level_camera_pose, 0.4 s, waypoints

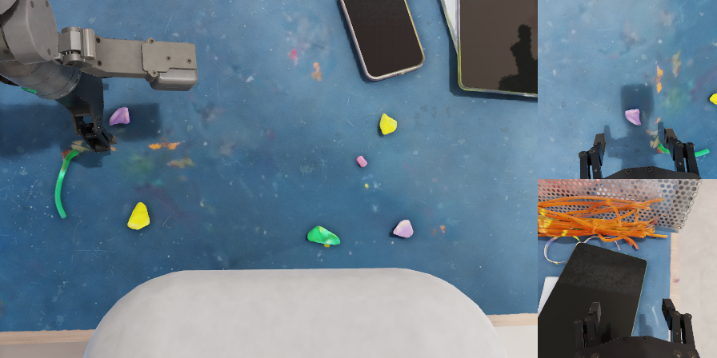R 342 746 342, -21 57 80, 97 1 24, 72. L -217 804 210, 9 100 1, 7 0 -100, 71. Camera 858, -4 99 15, 100 4 0
R586686335479557580597501524072 L446701303509600501507500400071

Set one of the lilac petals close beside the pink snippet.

L447707302509600500507500400053
